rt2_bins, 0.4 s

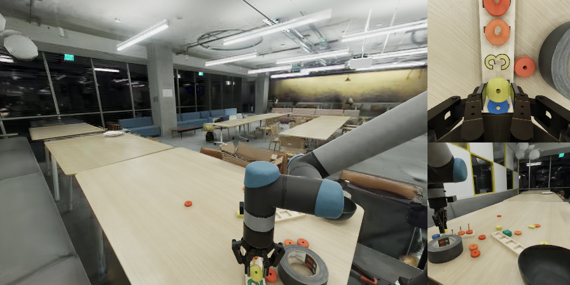R 460 166 56, -1 -1 -100, -94 -33 1, 34. Camera 401 542 511, 42 -87 -26, -90 -43 -1

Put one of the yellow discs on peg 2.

0 128 128 126 128 129 128 255
